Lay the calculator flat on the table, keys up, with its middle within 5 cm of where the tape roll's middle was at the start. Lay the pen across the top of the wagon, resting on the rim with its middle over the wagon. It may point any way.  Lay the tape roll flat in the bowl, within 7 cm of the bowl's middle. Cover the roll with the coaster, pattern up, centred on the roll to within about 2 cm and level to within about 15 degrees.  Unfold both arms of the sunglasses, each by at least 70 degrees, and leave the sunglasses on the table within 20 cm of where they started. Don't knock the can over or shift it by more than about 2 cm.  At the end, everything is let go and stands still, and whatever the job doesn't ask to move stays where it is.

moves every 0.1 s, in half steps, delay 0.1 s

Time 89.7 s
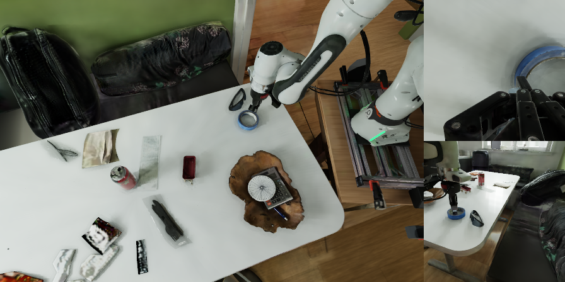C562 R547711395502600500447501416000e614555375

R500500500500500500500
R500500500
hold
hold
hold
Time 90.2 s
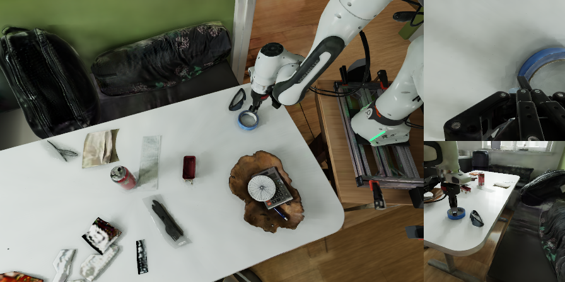C562 R548712396502600500446501416000e613555375

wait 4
R500472500
R500444500
R499422482504498499535
R499404462507496496535
R502420435511494495533
R505442415516494493523
R509466405519492493514
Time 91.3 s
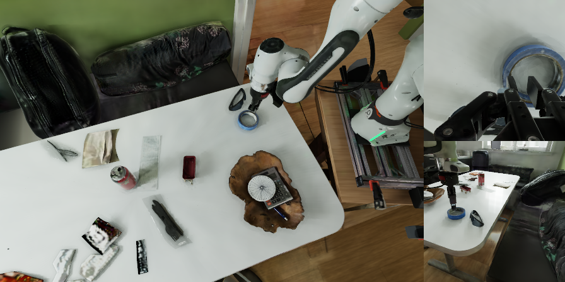C562 R545703390503600503451504413026e619551372

R514482434514496495500
R511486439516496493500
R508486442519496493500
R503482431521494493500
R498482446516498496500
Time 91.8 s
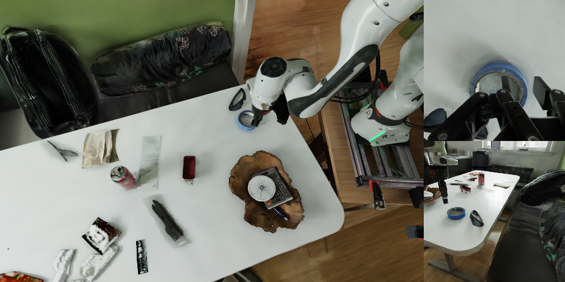C562 R546701374507599513458514410036e621550365

R494482439516496496500
R492482439517496495500
R490484429521494493500
R490488443518496496500
R489492436518496496500
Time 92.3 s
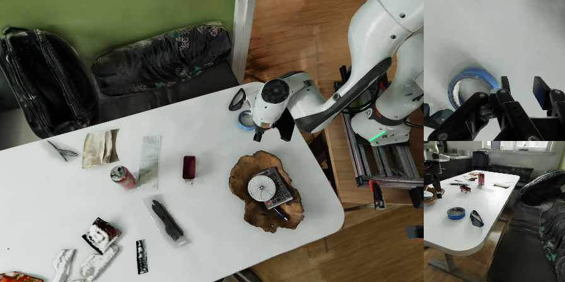C562 R546699360510597522465524409036e621550359

R487496435518494496500
R486496425520492495500
R486498442518496496500
R485498437518496496500
R483496433521494496500
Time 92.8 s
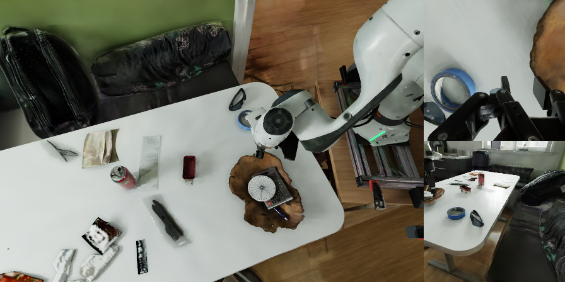C562 R546697346511595531472533410036e620552353

R482496423521492496500
R482498440517496498500
R482498434518496499500
R480498433520494498500
R479496423524492496500
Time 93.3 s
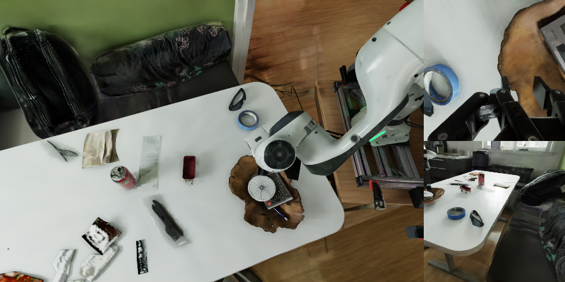C562 R545697332512591539480541411036e617556346

R480498439520494498500
R480498433520494498500
R478500430520494498500
R476498420523492498500
R477498436517494500500
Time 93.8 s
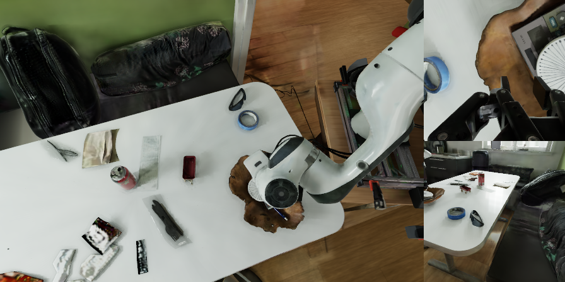C562 R544696319513586549488550414036e614562338

R478500430520494500500
R478498427521494499500
R478496416523492498500
R479500432517494500500
R479502429517494500500
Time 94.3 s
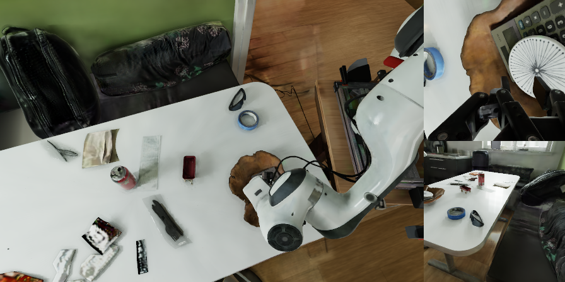C562 R543695304513581557496558419036e611570329

R476502434518494499500
R476500434518494499500
R476500437517492500500
R479502451514492500500
R481512471511494500500
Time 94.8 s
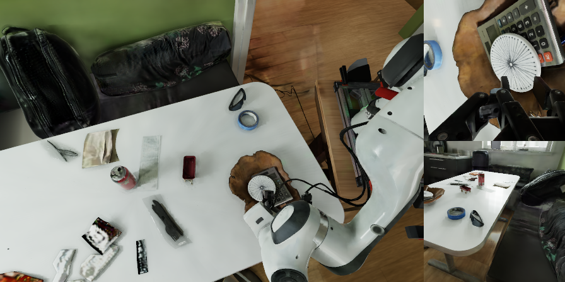C562 R542695292511576564501565424036e609580320

R483518488508496500500
R484522498507498499500
R487520504507498499500
R487516504507498502500
R487514504507496502500
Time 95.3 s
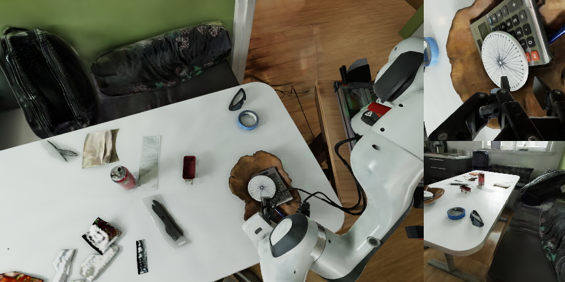C562 R542699290511574567503567426036e608587317

R487514504507496502500
R489512503507496502500
R490506501
R490500501
R489496500
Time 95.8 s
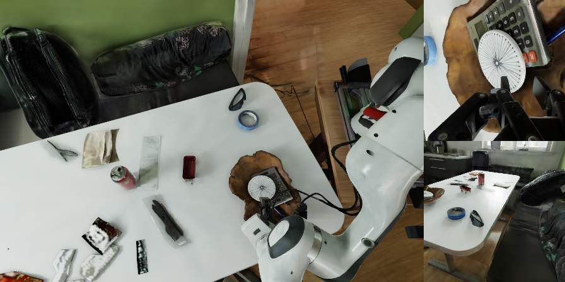C562 R542702290511572568504568427036e607589316

R489494500
R490494501
R493496501
R496498501
hold
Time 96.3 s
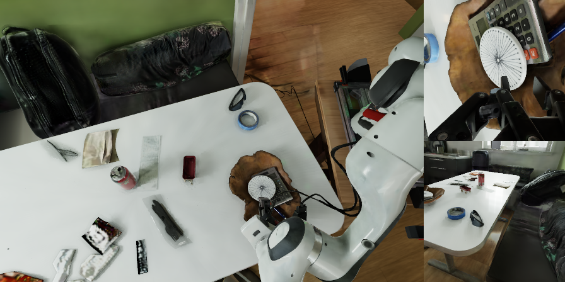C562 R541701290510571569504569428036e607590316

hold
hold
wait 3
R506506500494512500500
R510512502489522500500
R512522510489522500500
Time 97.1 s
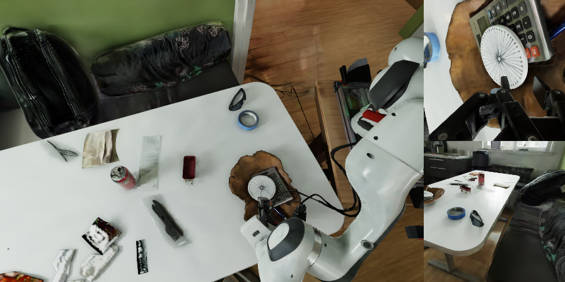C562 R540701290510571570503570428036e607590316

R514532517492520500500
R514536520493514501500
R517540517493512501500
R518534510491510503500
R517530509491508503500
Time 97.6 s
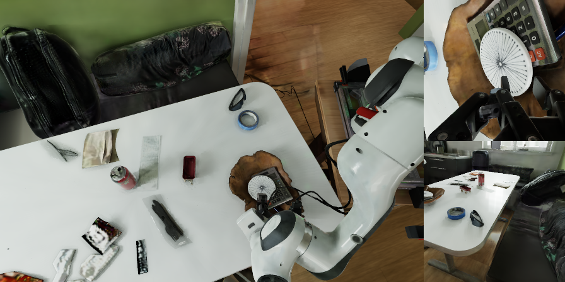C562 R541705294515572568500569428036e605591317

R515524507493508504500
R515520507493508504500
R514518509493508504500
R515518510493508504500
R514514512494508503500
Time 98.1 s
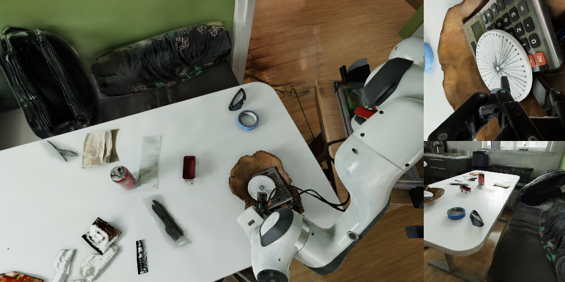C562 R541708296515572568500569427036e605591317

R512512510494508503500
R511508506493508504500
R513508502493508504500
R511506500493506504500
R513504499493506504500
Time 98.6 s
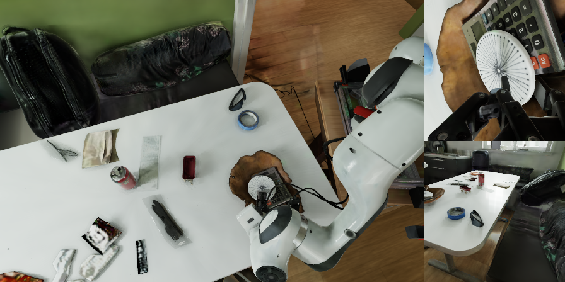C562 R542709298515572568500569427036e604591318

R513504499493506504500
R511502500493508504500
R513500502494506503500
R513498502494506500500
R511498500
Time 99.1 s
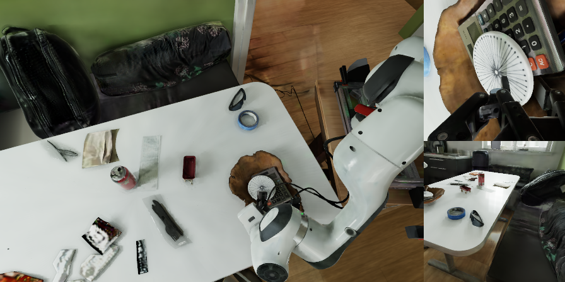C562 R542710298515573566497567426036e605590318

R507498499
R504500496
R503500497
hold
hold
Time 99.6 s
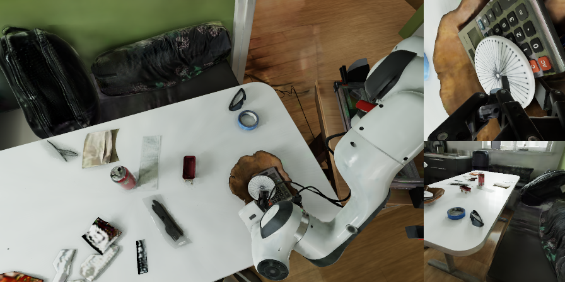C562 R543710298516575565496566425036e605588319

hold
hold
R499502501503500500464
R499502501503500500464
R499502501503500500467
R499502501503500500477
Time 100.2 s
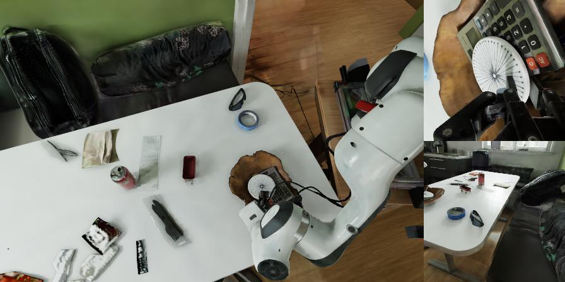C562 R543710298516575565496566425022e605588319

R497502500500500500479
R497502500500500500479
R497504500500500500479
R497504500
R497504500
R499504499
R499504499
R499504499
R499504499
R499504499
R499504499
R499504499
R499504499
R499504499
R499504499
R499504499
R499504499
R499504499
R499504499
R499504499
R500484503503500503490
R501464510506502503490
R502442514508506506490
R504422518511508506490
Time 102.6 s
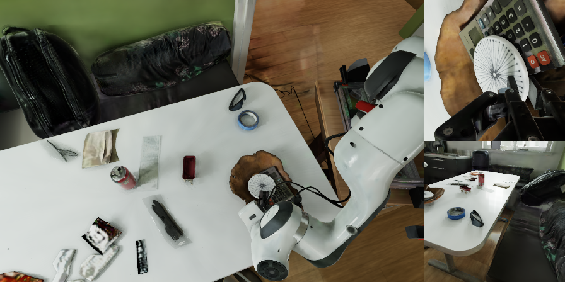C562 R543709298517574565496567426020e605588319

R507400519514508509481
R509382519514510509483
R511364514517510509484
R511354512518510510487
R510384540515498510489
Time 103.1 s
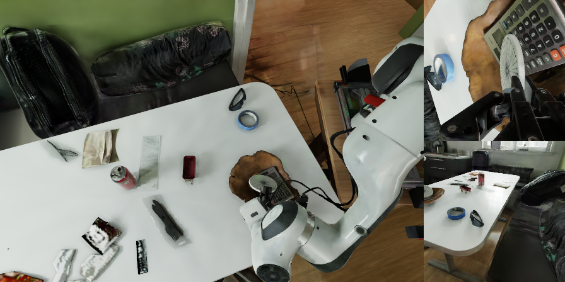C562 R543696300518570569489572431010e607584320

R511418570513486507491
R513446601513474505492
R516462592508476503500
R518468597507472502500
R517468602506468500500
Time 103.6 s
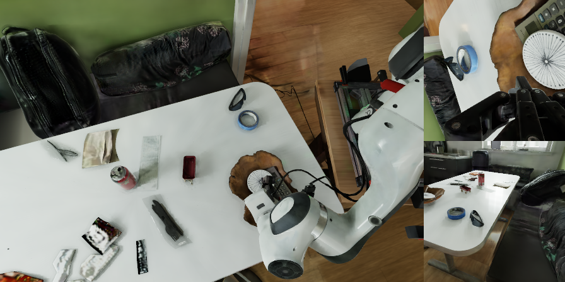C562 R543688309511565575489576436000e611576322

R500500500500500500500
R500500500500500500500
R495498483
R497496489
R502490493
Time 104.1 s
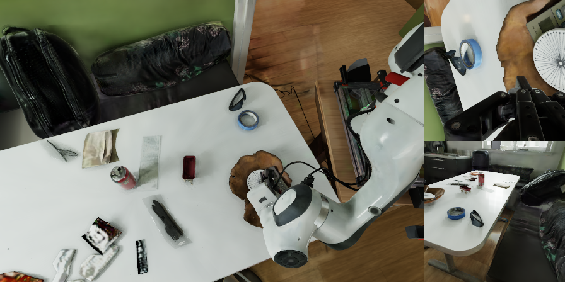C562 R542689314507564577492577436000e612573324

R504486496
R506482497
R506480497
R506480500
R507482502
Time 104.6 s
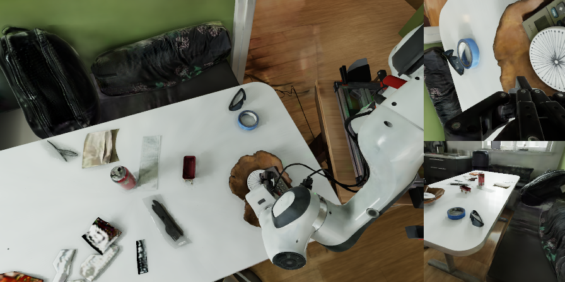C562 R542690313507564576492577436000e611574323

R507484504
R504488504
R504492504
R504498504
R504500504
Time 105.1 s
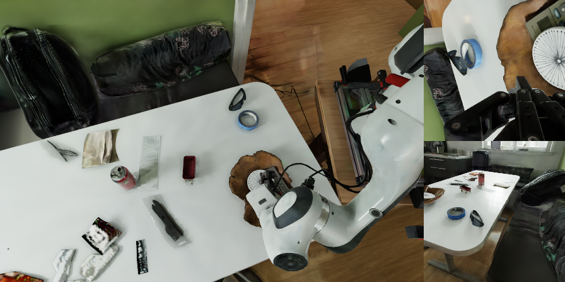C562 R542688312507564577491577437000e612574323

R504502504
R503502503
hold
hold
hold
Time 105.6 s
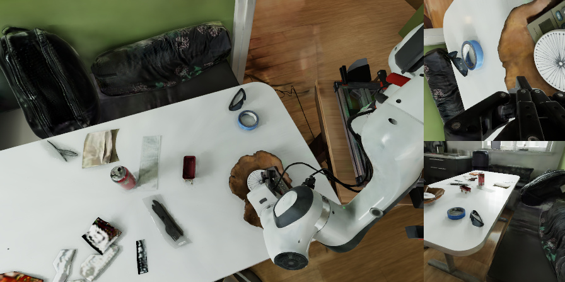C562 R543688313508563577492577437000e612573323

hold
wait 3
R495514474497496497537
R494524450494494494537
R492534428492492491535
R486542413490490487525
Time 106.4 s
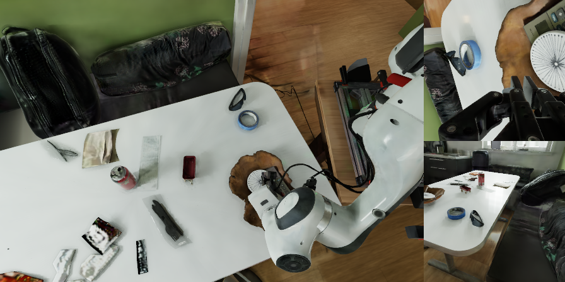C562 R543688310507565576493576436017e612574323

R481552413492490486516
R479556423492490486506
R479550443496492487500
R484550468499496490500
R485548487500498492500
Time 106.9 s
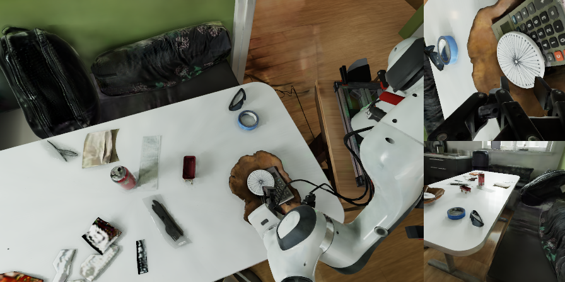C562 R543694297506569572500572431037e610580319

R489546497500498492500
R489536500500498492500
R487534501499498493500
R486530502
R487532504
